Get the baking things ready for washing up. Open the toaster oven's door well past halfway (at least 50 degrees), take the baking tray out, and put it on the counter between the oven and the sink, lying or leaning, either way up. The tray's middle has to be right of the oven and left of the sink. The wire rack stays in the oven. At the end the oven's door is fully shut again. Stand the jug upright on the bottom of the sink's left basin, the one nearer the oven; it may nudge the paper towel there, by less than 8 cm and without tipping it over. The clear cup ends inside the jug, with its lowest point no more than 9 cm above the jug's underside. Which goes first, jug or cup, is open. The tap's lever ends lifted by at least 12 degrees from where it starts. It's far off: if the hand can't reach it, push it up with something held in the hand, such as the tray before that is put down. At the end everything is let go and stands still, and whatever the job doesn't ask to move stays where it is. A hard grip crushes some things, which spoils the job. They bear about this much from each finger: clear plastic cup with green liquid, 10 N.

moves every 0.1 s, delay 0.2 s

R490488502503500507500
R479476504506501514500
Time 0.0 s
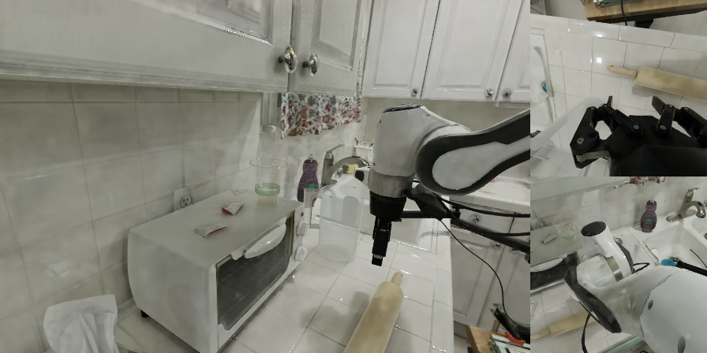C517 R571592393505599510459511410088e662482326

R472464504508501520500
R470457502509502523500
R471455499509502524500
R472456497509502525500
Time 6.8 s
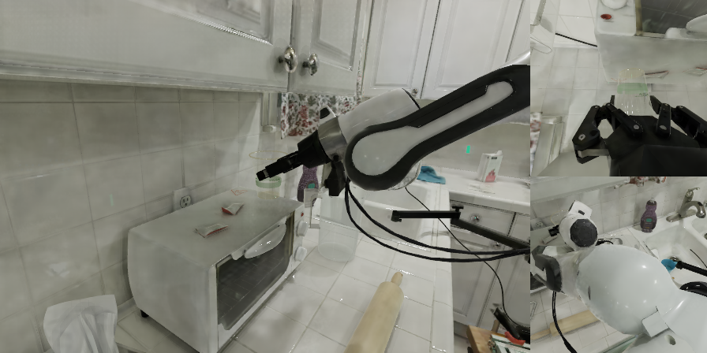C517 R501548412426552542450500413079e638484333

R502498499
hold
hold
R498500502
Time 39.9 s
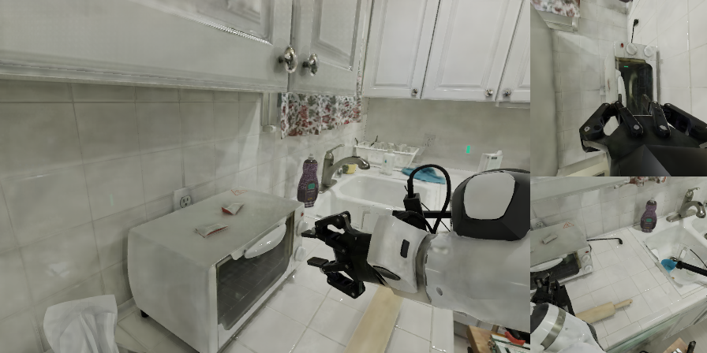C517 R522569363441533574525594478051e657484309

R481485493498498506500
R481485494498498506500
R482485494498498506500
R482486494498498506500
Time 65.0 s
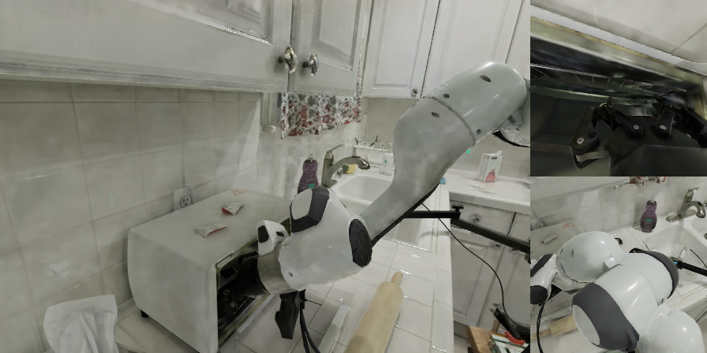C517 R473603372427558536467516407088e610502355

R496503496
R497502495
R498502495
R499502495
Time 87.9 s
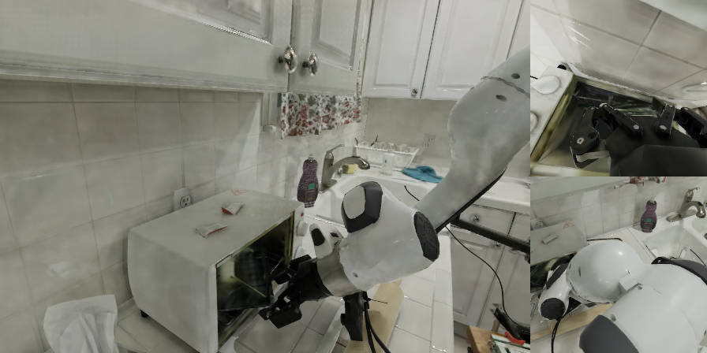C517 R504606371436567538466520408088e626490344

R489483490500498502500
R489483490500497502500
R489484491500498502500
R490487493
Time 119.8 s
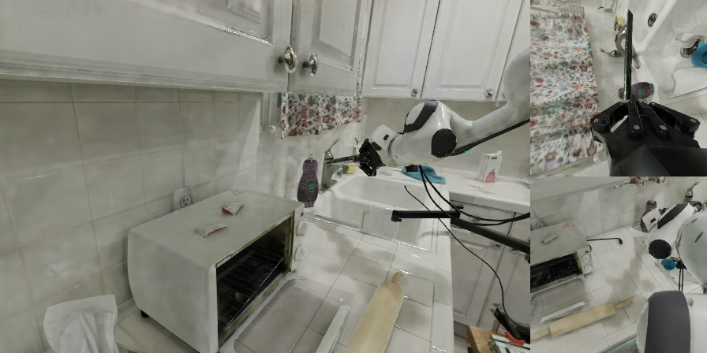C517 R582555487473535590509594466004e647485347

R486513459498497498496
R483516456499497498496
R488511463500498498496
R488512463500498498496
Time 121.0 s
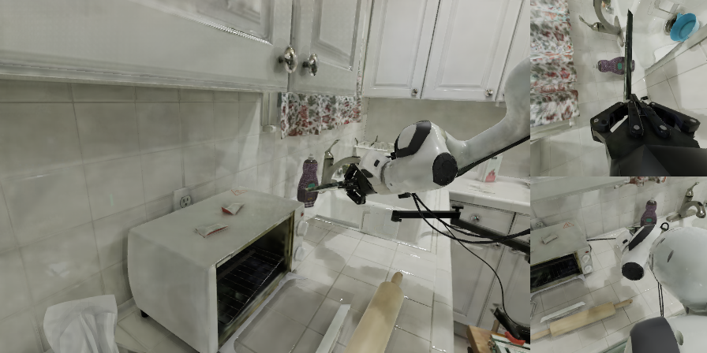C517 R563571461463541583516591462004e646484340

R489512464500499500496
R486515460500498500496
R490510467
R489512466500499500496
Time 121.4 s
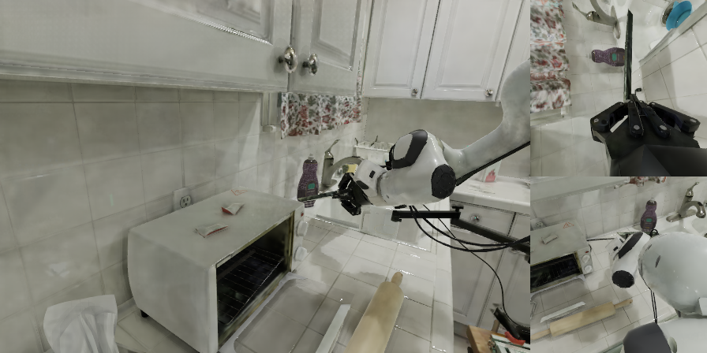C517 R557577452461542582519591462004e645484339

R489513466500499500496
R486517462499499500496
R490513469
R492519470498500499496
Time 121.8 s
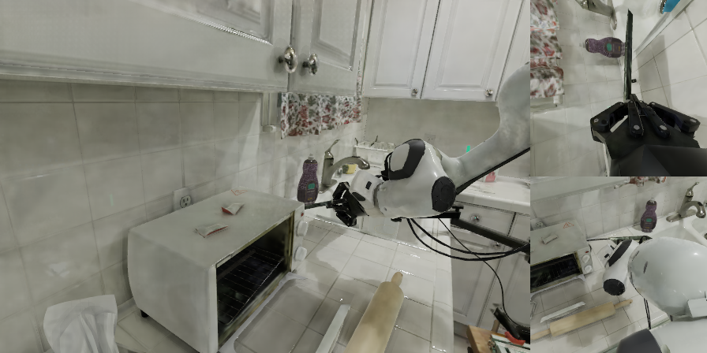C517 R551582443458543580520590462004e644484338

R494525472497500498496
R496525476497500498496
R500532479495500497496
R504537482493501496496
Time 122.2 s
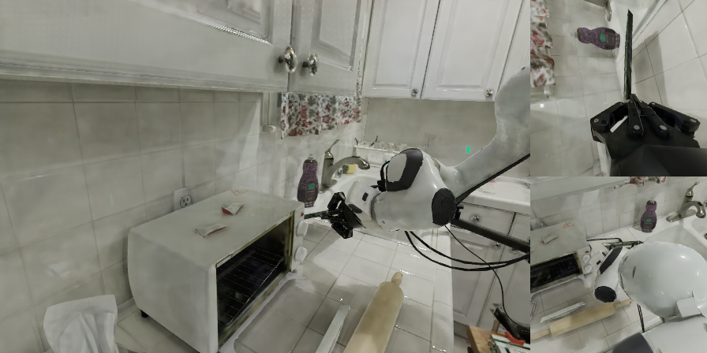C517 R546587435456545578522589461004e642484338

R508540484492502495496
R510541486491502495496
R509535487492502495496
R510535487491502495495
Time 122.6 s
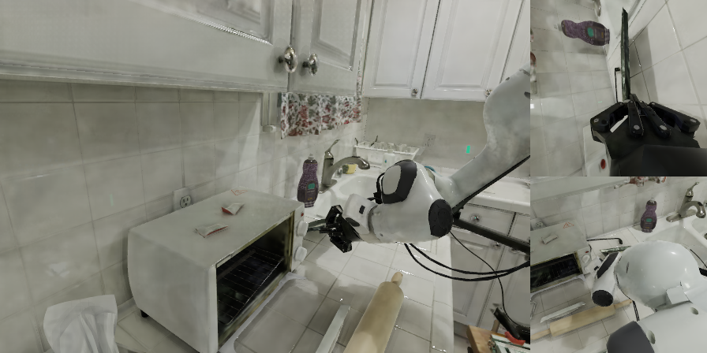C517 R545596431457550575525587457004e639485341

R511538487489502494495
R512540487488502494495
R511539487488502494495
R511537487488502495494
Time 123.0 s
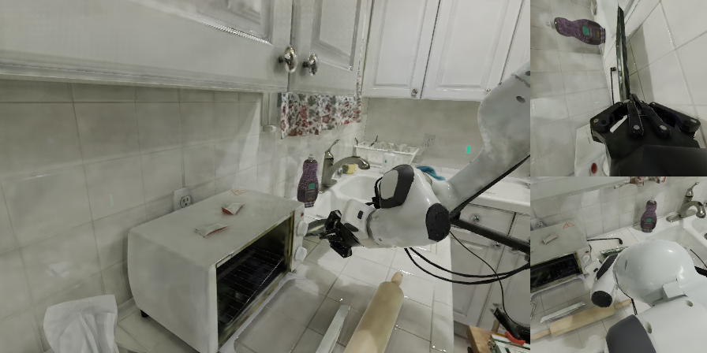C517 R545600430458552574527585455006e638485343

R511535486487502495493
R511534486487502495493
R512534486487501495492
R513534486487501495491
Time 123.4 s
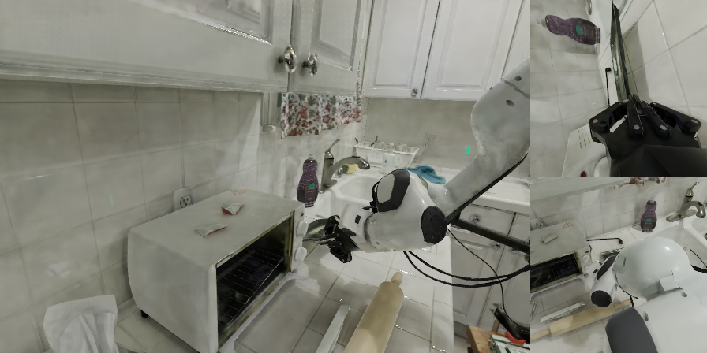C517 R545604430459555573528584453008e636486345

R513533486487501495491
R513530487487502496490
R512527487488502496490
R513526488489502496514
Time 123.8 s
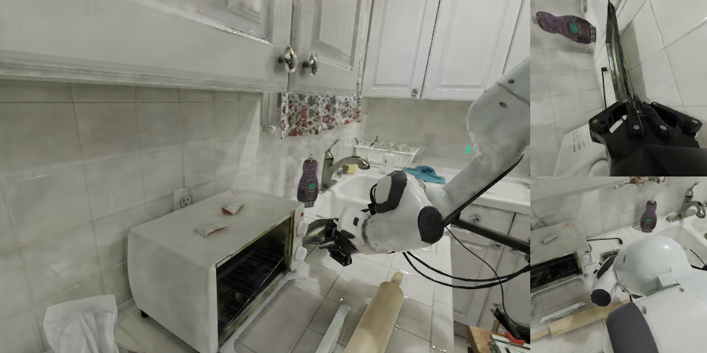C517 R545607429460558571530582451010e635487346

R513525488490501496510
R513525488490501497510
R513523489491501497507
R508511494495501498500
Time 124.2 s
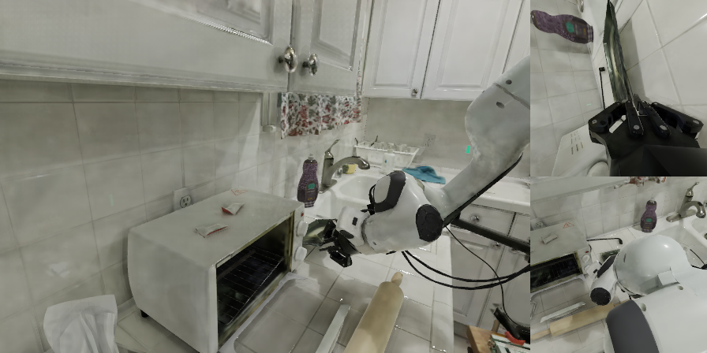C517 R546609428461561569530579447016e635487347

R503499497
R501495497
R501495498
R501495498
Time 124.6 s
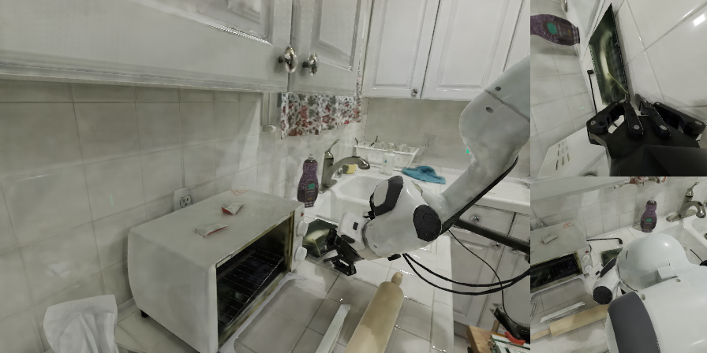C517 R548615427464566566531575441020e634488349

R501495499
R501495499
R501495500
R501496500
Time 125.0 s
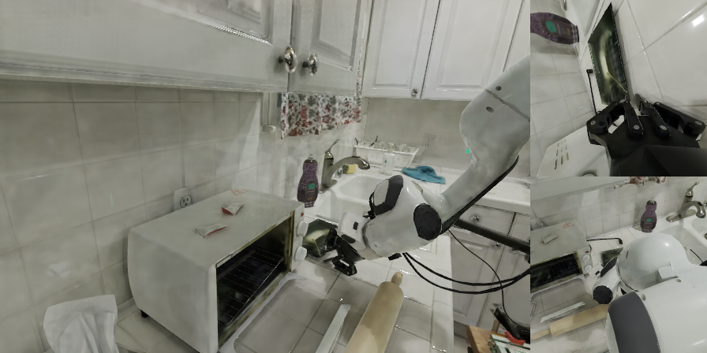C517 R548615426463567565532575441020e634488349

R500496500
R500498500
hold
hold
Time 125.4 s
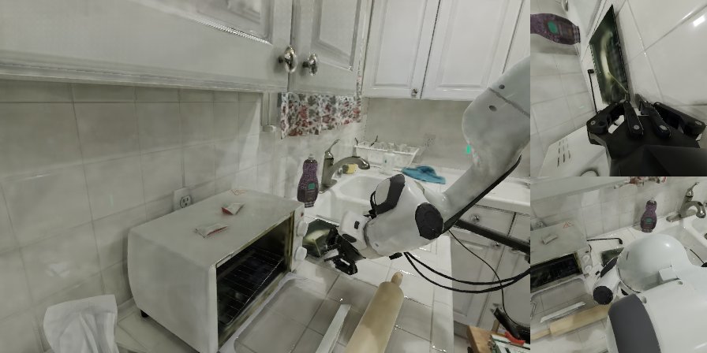C517 R549614426463566565532575442020e635488348

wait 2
R505493491
R511485481
R512466475497504501495
R512449472494507502495
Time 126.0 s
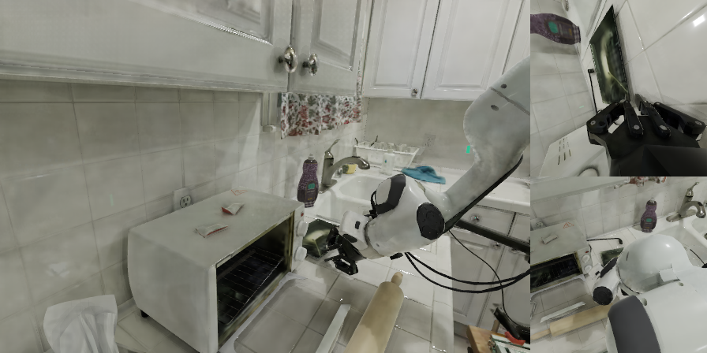C517 R549613425463566565532575442020e636487347

R511441469490511506491
R512439466489513509495
R517455460489515512492
R521472454490515514500
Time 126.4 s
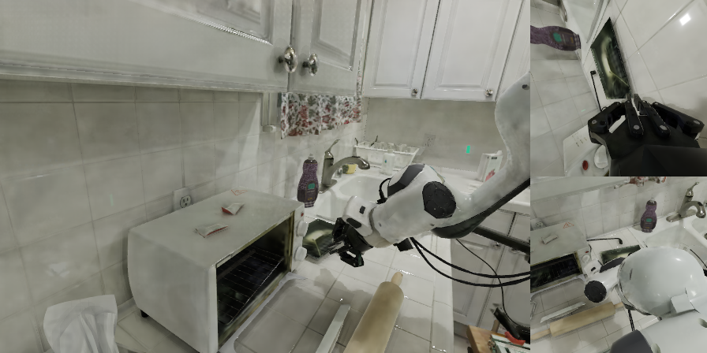C517 R550602418468571563524571433012e643484336

R518487463493510511500
R517495461493510511500
R515497459492513514500
R510498465493511513500
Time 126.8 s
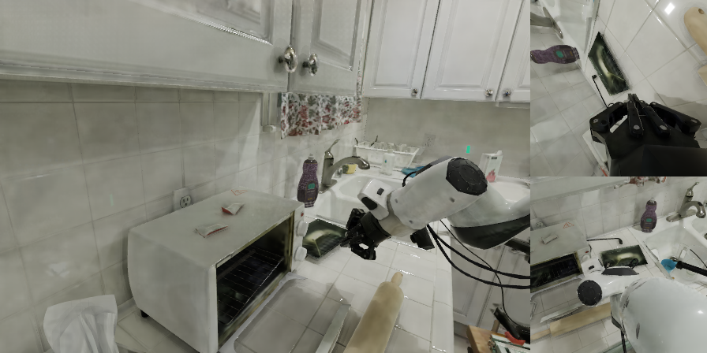C517 R555593407468573561507566425007e654482322

R509498462491513513495
R509498460489515514495
R506500459486517513495
R506501460484517512500
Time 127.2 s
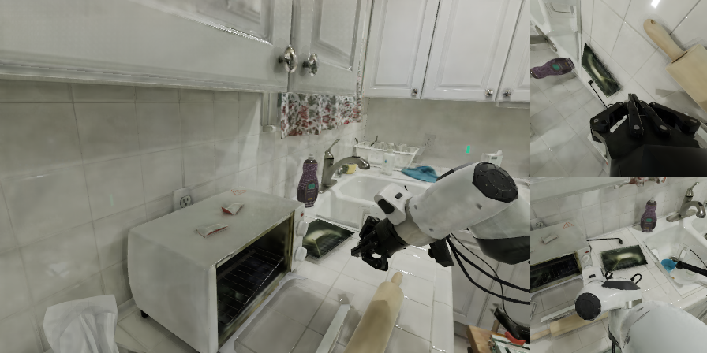C517 R559594397468574559491559420004e661483315

R504504466482517509500
R501506471480517506500
R498508477479515503500
R494510480478513501500
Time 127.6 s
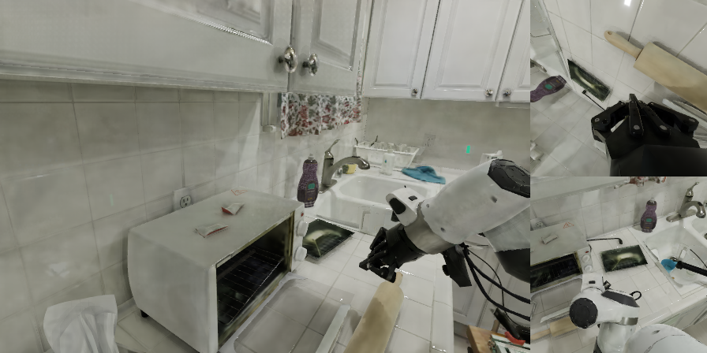C517 R561595386468580551471543414000e669485313

R492511482478512500500
R489512484478512499500
R487514485477512498500
R485515486477512498500
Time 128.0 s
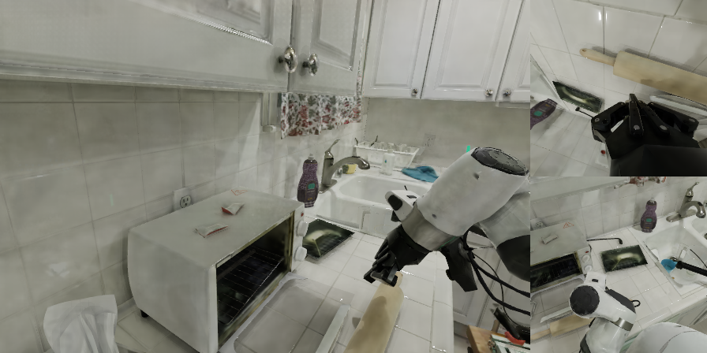C517 R561598379472589536457522412000e673484319

R485520491482509497500
R486522496488506497500
R488523500492503497499
R489518502495502497500
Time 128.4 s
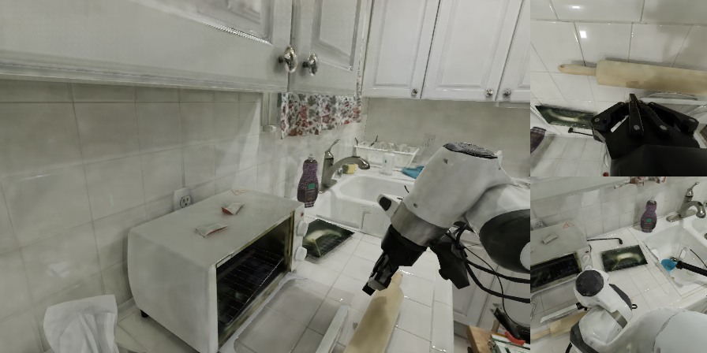C517 R559603374474595520447503415000e671484326

R488515504
R488513504
R489513504
R490513504
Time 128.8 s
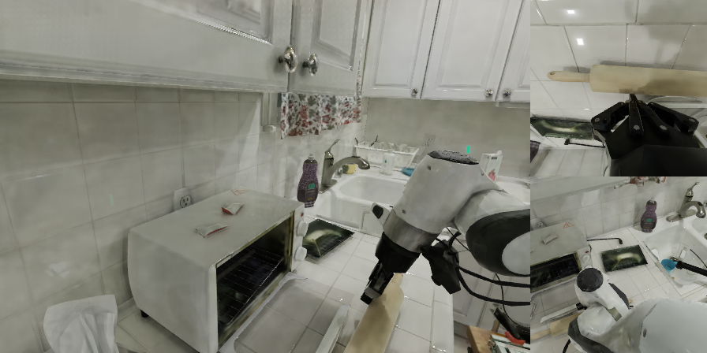C517 R559608373477596515445500417000e665483329

R490513504
R490513504
R491512503
R491509503
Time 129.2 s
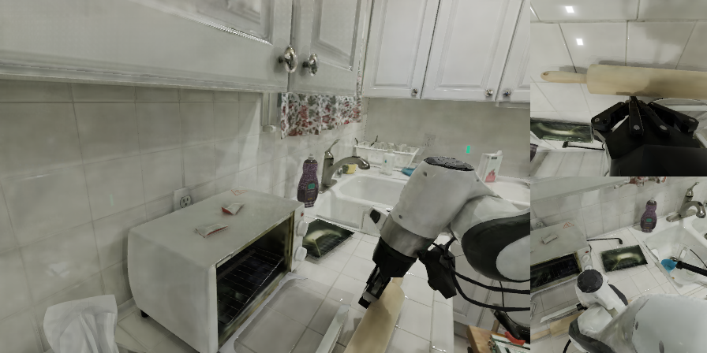C517 R558611374477596515445500417000e662482330

R492506503
R492504503
R492503503
R492503503
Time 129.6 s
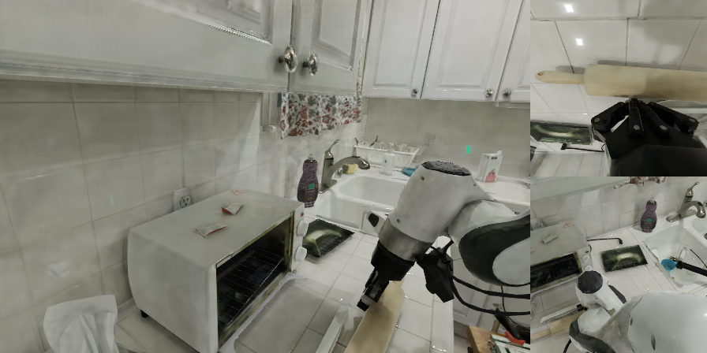C517 R558612374477596515445500417000e660482331

R492503503
R493502503
R495501502
R498500501
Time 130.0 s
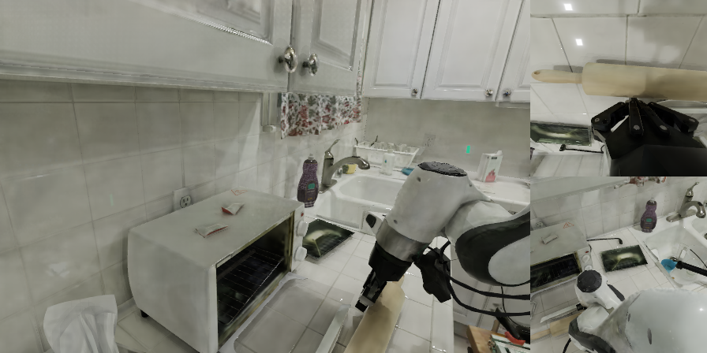C517 R557613374478596515445500417000e658482332

hold
R501498499
R501498499
R501498499
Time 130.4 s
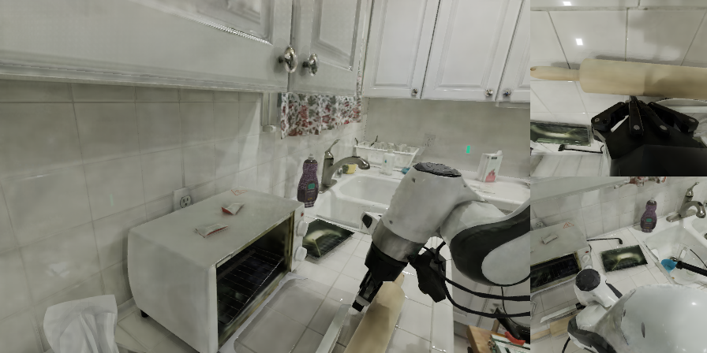C517 R555614375478596515445500417000e656482332

R501498499
R501498499
R501498499
R501498499
R502498499
R502499499
R502500499
R503501499
R503501499
R503501499
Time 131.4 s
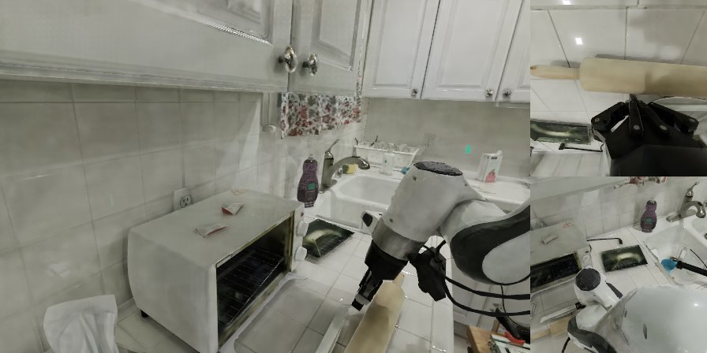C517 R555613375477596515445500417000e657482332

R502501499
hold
hold
hold
hold
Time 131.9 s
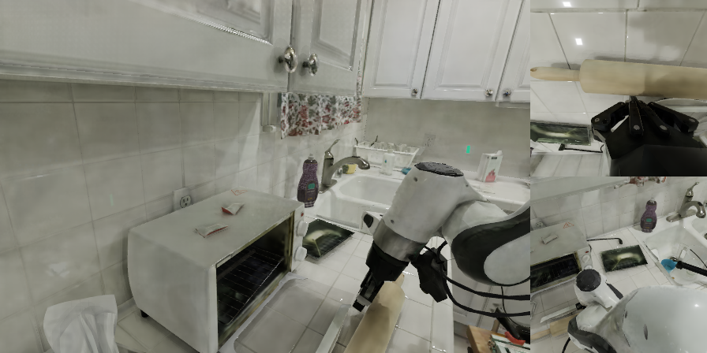C517 R556613374477596515445500417000e657482332

R496491503504500506500
R492482506508500511500
R489470508511500516500
R489461509513501519500
R483449513514501521500
R477440517514501522500
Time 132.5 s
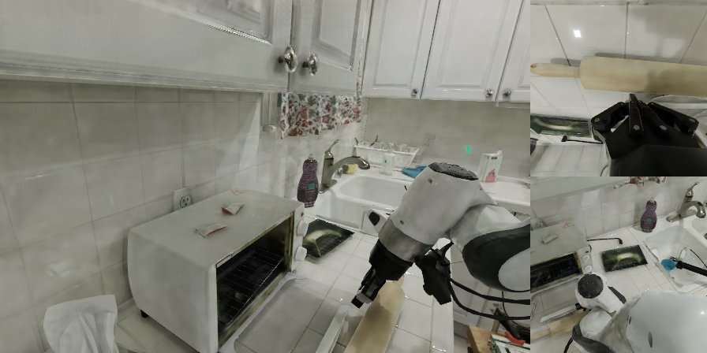C517 R555610375470593520446500416000e660482330

R470434521513501521500
R464431525512501520500
R460434528510501516500
R458438529508500512500
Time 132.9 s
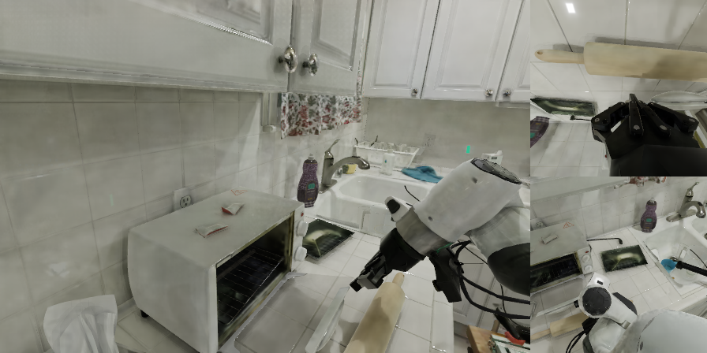C517 R552599377455584530445500416000e666483323

R454446531507500510500
R451453533506500508500
R450464533504500506500
R450474533503500504500
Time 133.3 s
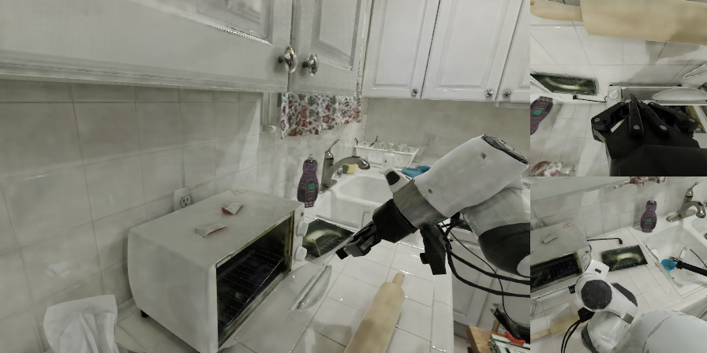C517 R543583383445576536445500416000e667483320

R459484527
R461491525
R464495522
R469497519
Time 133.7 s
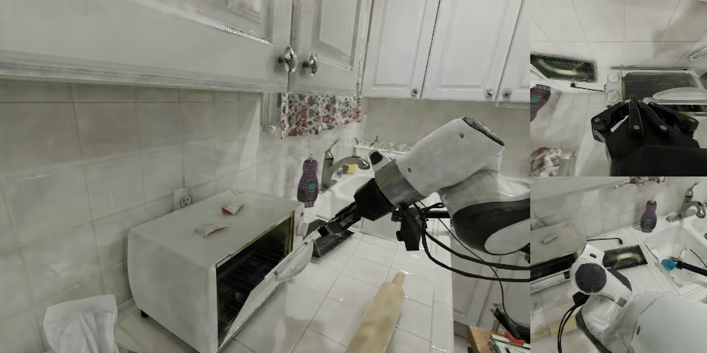C517 R533574390442572538445500417000e662483323

R470500517
R473502516
R475503514
R479504512
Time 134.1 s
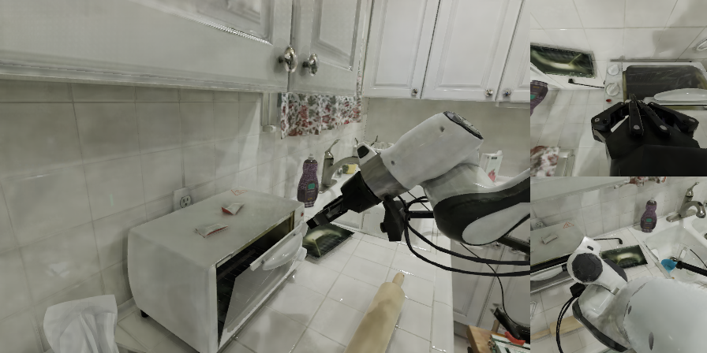C517 R527572394441571538444499417000e657482327

R480505511
R481505510
R481506510
R480506510
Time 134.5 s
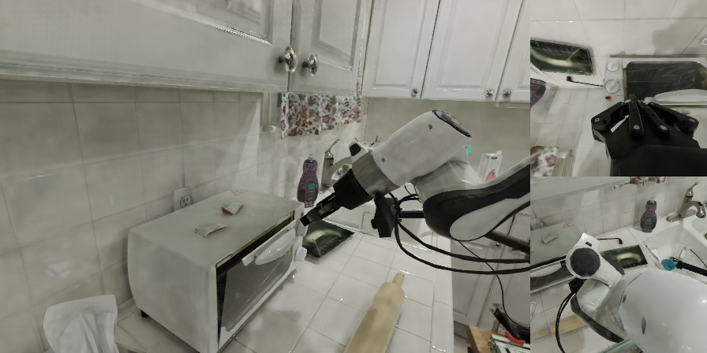C517 R524572396441571538444499417000e654482329

R482506509
R484506508
R486507506
R488507505
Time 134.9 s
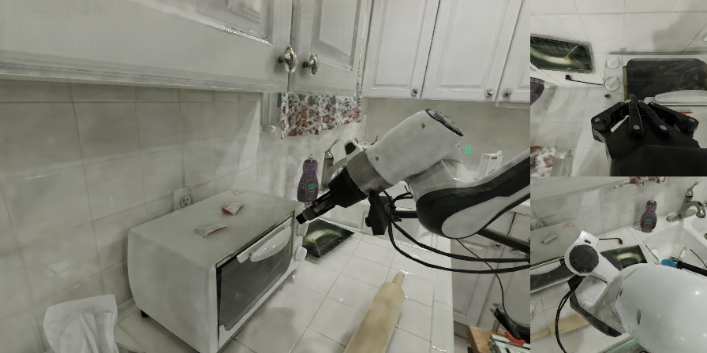C517 R522571397441571539444499417000e652482330

R489507504
R490507504
R491506504
R493505503
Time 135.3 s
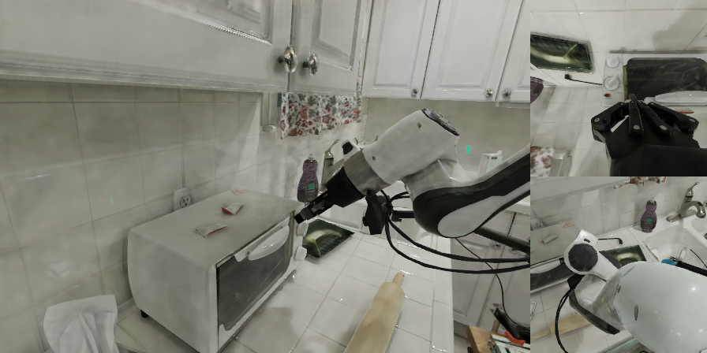C517 R521572398441571538445499417000e651482331

R496503502
hold
R499499501
R499498501
